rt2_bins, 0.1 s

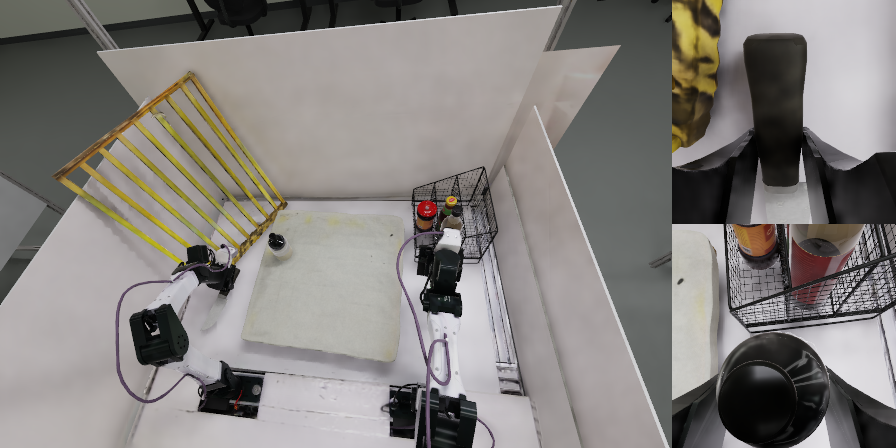R 387 -344 193, 85 -9 -52, -11 -99 0, 65. L 335 402 42, 36 -6 -93, -24 -97 -3, 32. Camera -12 -196 1064, 51 17 -84, 9 -99 -14

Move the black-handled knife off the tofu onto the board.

0 128 128 128 128 128 128 189 128 128 128 128 128 128 255
